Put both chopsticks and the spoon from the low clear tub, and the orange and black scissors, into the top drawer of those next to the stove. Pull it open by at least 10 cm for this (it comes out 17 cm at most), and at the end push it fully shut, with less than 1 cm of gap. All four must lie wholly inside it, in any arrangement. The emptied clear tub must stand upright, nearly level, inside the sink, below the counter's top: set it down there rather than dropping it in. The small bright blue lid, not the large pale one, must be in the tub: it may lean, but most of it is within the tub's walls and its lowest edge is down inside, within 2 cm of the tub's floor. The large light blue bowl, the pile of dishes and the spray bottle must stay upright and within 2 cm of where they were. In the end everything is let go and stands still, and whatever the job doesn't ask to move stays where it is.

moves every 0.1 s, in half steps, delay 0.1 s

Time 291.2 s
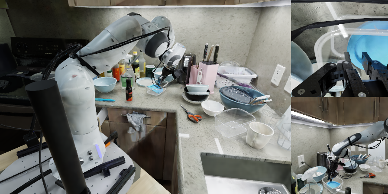C528 R526623539465589528447505416026e499518422

hold
R498496500
R496494497
R504478490
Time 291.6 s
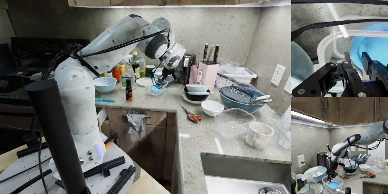C528 R526624540464589528447505415026e499519423

R511460486
R504430468496504489500
R495402448492506478500
R464392425489508468505
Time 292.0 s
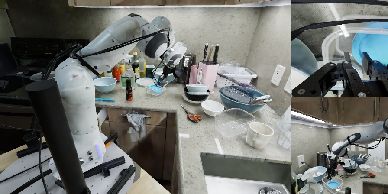C528 R528621540465589528447506415026e499519423

R440396402489512459505
R427422384489512457511
R424450367489512457507
R434470365490512462505
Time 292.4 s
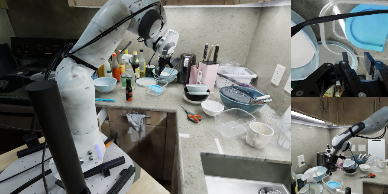C528 R521604536479594528447513417036e489499417

R443496362490510462500
R450510365490510464500
R455518376490508466500
R464514402493508472500
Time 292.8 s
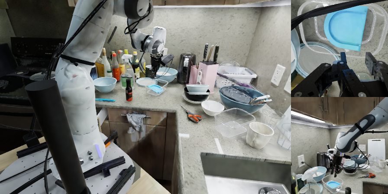C528 R513603523494597525447518417038e477485411

R475520424494506479500
R486526443493506481500
R492532454493506484500
R490532464494504487500
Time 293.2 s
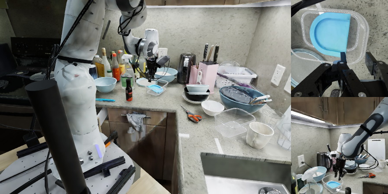C528 R510606515503598521448520417038e471481409

R489528472496504489500
R490524476498504489500
R490524478497504491500
R489526480497502491500
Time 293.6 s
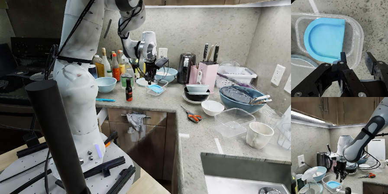C528 R510609513507598518448519416038e470481410

R489528482497502491500
R489524484499502494500
R488520486
R490514488
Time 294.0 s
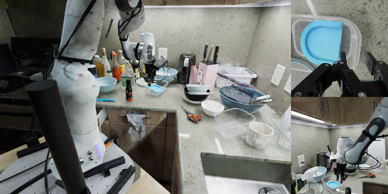C528 R509612512510598515449518416038e470482411

R492510488
R492510488
R492510488
R490508488
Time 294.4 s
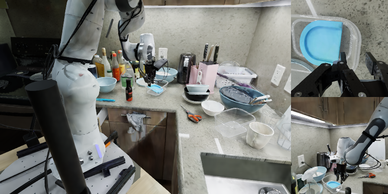C528 R509612511510598515449519416038e470482412

R494504489
R497500491
R501496494
R503492496
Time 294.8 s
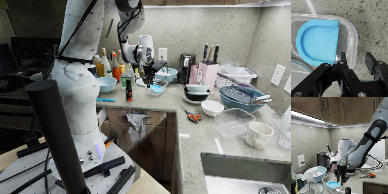C528 R508614511511598516448519417038e470482412

R503492496
R503492496
R501494496
R499496496
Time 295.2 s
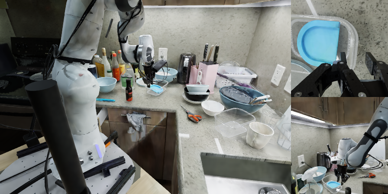C528 R508614510511598516448520417038e470482411

hold
hold
hold
hold
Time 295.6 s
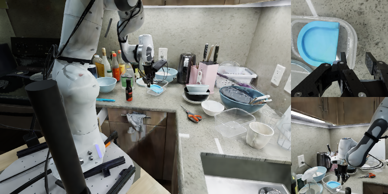C528 R508613510511598516448520417038e469481411

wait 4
R502522502497502504500
R501542506497502508500
R503558509496504510500
R503568515496504511500
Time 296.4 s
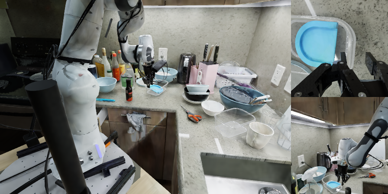C528 R508615509510598515448519417038e470482411

R507562519498504512500
R512552524498504510500
R512536524501504506500
R512524524
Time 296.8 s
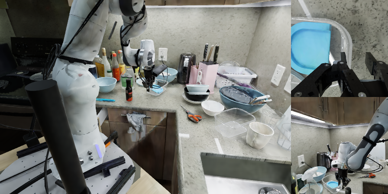C528 R507621509507599513446515417038e474485414

R508516522502502502463
R509512520502502502463
R509512520502502502466
R507514517502500502475
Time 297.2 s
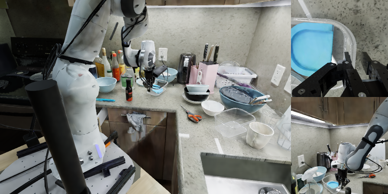C528 R508622509506599513446515417020e475486414

R505514515500500502485
R502514511500500502489
R501514506500500502489
R498514502498500502489
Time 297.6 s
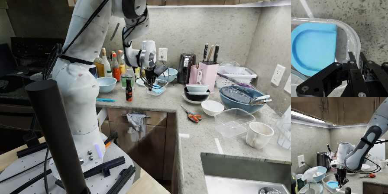C528 R509622511506599514445515418012e476487415

R496514499
R494514497
R494514497
R492514497
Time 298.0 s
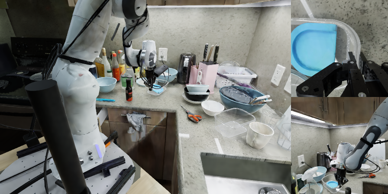C528 R509622512506599514445515418012e476487416

R490506488
R486500477
R478480464
R470460448
R473430443498512500490
R480400440498526498490
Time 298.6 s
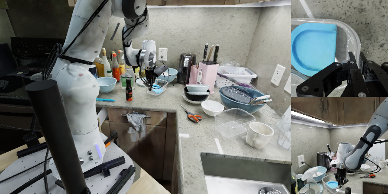C528 R508622511505599514444514419012e474486415

R494382428499540494490
R505376414499548494490
R502404421499538494490
R500436433499524494490
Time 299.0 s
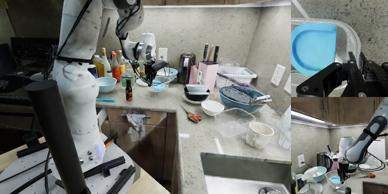C528 R508610506506599513431514429012e468480409

R494462450499512494490
R490476464499506496490
R493480472
R494478477
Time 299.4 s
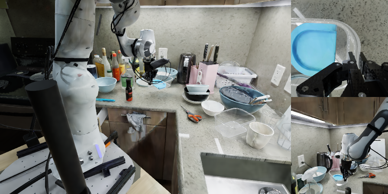C528 R508607501508599512426514434012e463476405

R497476481
R498478486
R499484492
R499492496
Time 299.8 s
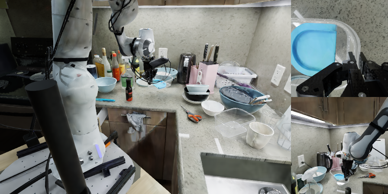C528 R508604499510599512426515435012e461475403

hold
R499504504
R501506506
R503504507
